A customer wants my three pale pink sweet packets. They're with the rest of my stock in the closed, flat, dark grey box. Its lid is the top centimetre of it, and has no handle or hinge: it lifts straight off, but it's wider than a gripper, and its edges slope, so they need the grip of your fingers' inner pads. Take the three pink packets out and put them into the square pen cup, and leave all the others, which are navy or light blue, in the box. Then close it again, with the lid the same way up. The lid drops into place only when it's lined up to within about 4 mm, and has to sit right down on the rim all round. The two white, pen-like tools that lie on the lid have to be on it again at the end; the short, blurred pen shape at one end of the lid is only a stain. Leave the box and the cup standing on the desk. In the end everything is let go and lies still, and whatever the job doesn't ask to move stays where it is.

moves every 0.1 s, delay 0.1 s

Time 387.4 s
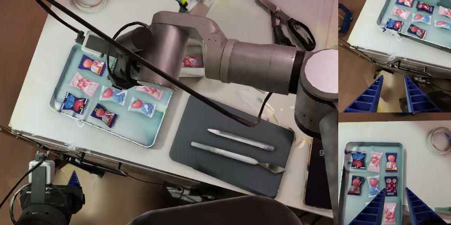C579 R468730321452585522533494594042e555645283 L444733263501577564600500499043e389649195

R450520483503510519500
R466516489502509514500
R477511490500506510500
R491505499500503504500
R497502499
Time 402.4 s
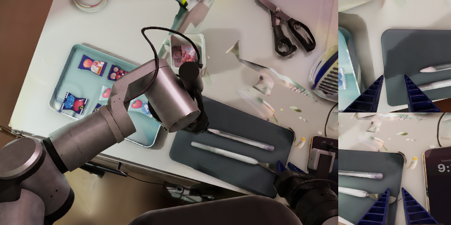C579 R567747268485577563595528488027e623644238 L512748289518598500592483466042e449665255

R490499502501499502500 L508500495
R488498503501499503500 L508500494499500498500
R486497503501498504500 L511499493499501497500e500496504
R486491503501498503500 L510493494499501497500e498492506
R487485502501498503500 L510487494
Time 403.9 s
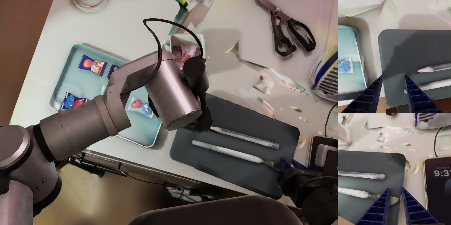C579 R566735268485577562595529488028e625637239 L513736289518598500593483466044e444659259

R487495502501498503500 L511497496
R488495502501498503500 L511497496
R488496503501499503500 L511497495
R488496503501499503500 L511497495
R488496502501498503500 L511497495
R488495502501498503500 L511497495
R488495503501498503500 L511497495
R481495505501498503500 L503497498
R473495508501499503500 L496497501
R460495514502499504500 L483498508
R453494518502498503500 L475497511
R446493520501498503500 L469497514
R443493522501499504500 L466498515
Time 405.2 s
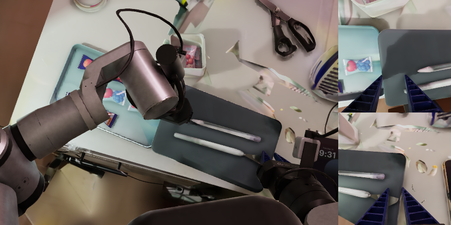C579 R554736273485577562595528488028e620645243 L501736294519598500592482466044e437657258

R442493523502499504500 L464498517
R443493523503498503500 L465498516
R444493523502498503500 L465498517
R444493523502499503500 L465498517
R444493524502499503500 L466499518
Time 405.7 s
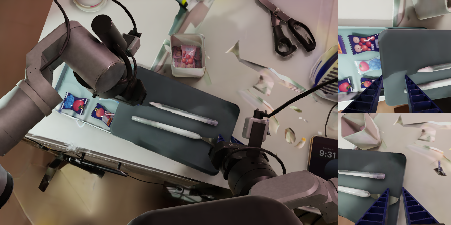C579 R530736282485577562595528488028e603662254 L477736304519598500592482465044e426654256

R444494523502499503500 L466499518
R444494524502499503500 L466499519
R444494523501499503500 L466499520
R448495522502499503500 L470501519
R451497521502499503500e462508504 L473503517
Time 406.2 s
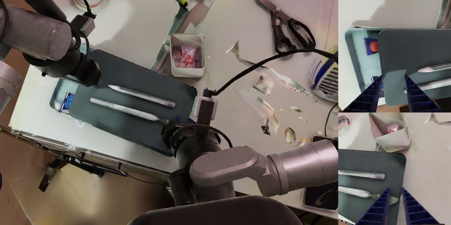C579 R504736294485576563595529488028e580670262 L451737316518598500592483465044e425650258

R461499515501498503500e472506501 L483503512
R470498511501499503500 L491502509
R481497505 L503501504
R486495501500498503500 L509499500
R490494500500498503500 L512499499
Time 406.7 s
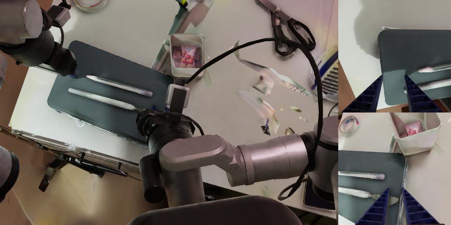C579 R495738298485576563595529488028e570672264 L442739320518598500592482466044e430648261

R490494501501498503500 L512499499
R489494501501498503500 L511499499
R489494501501498503500 L511499499
R489494501501498503500 L512499499
R490494501501499503500 L512499499
R490494501501499503500 L512499499
R490494501501498502500 L512499499
R490494501501498502500 L512499499
R490494500501499503500 L512499499
R489494500501499503500 L512499499
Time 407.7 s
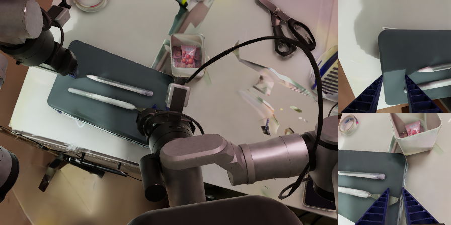C579 R495738299485576563595529488028e570672264 L442739320518598500592482466044e430648261

R489494500501498503500 L512499499
R490498499501498503500 L512502499
R490502499501498503500 L513506499
R490504499 L514506499
R490503499 L513505499
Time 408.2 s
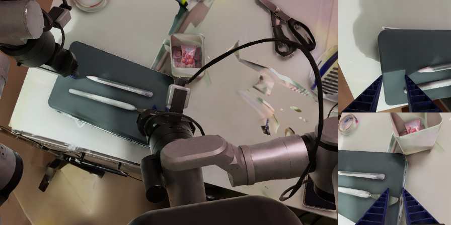C579 R495739299484576563595529488028e571672263 L442741319518598500592482466044e432648262

R489500499 L512503499
R489499499 L512502499
R493499498500499502500 L508502499499500498500
R497500497500499501500 L505502499499500499500
R501500496499500500500 L501500500
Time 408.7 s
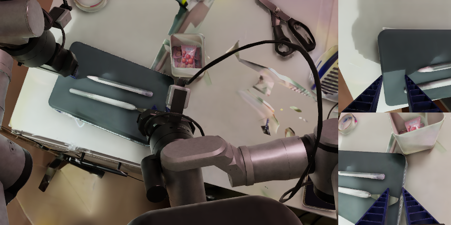C579 R495741299484576564595530489028e571673263 L442741320518598500592482466044e435648262

R504499496 L498499500500500500500
R503494496 L497490499e478500493
R501489496 L497482498
R498481494 L499481498
R499475494500500499500 L501481499500501501500
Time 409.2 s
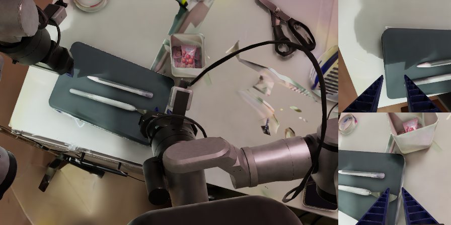C579 R496738297484576563595529488027e571672263 L441737320518598500593483467043e429647261

R498478495 L500489499
R496483496 L501497499
R497492497
R498497498
R499499498
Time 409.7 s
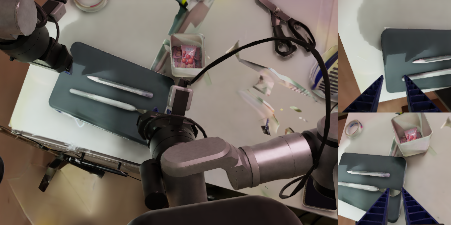C579 R496730296485576563595528488027e571671265 L441733320518598500593483466043e426646260

R499499498
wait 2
R501493497499500500540 L501493502500500500540
R503486495499500500540 L502486504500500500540
R505476494500500500540 L504475510501500500540
R508469492500500500540 L506468512501500499528
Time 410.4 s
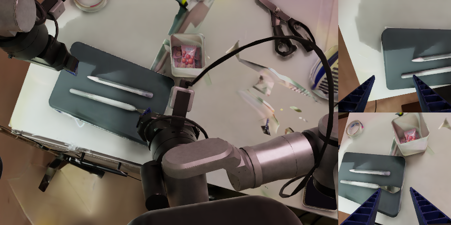C579 R498725293486577562595528487072e571670265 L441728321517599499593484467088e426643261

R506473494501499501531 L505472512501500499515
R504480496501499501514 L503480509501500500505
R502490497 L503490504
R500496500e499495505 L503496502
Re499496504 L501498501
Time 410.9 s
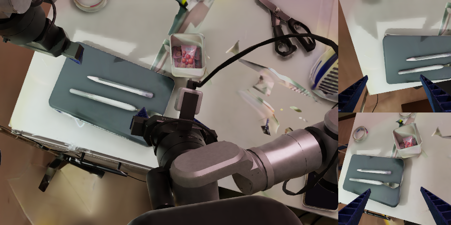C579 R499716291485577562595529488103e572669267 L442719324517599500593484466103e427639263

L501499501
L502499501
L502499500
hold
hold
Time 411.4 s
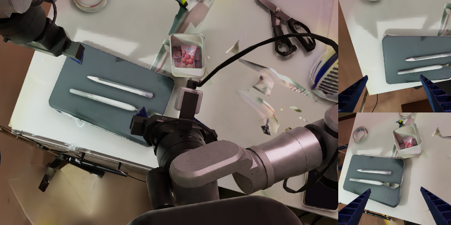C579 R499716291485577562595529488103e571668268 L443719324517598500593484466103e427639263

hold
hold
hold
hold
hold
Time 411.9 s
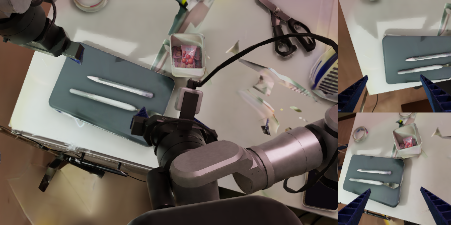C579 R500716291485577562595529488103e572668268 L442719324517598500593484466103e427639263

hold
hold
hold
hold
hold
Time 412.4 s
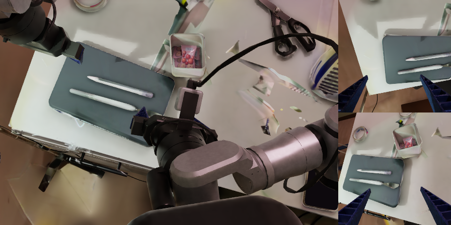C579 R500716291485577562595529488103e572668268 L442719324517598500593484466103e426639263

hold
hold
hold
hold
hold
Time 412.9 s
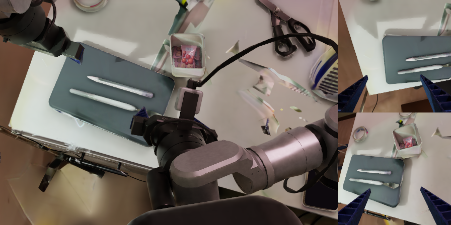C579 R500716291485577562595529488103e572668268 L443719324517598500593484466103e426639263

done
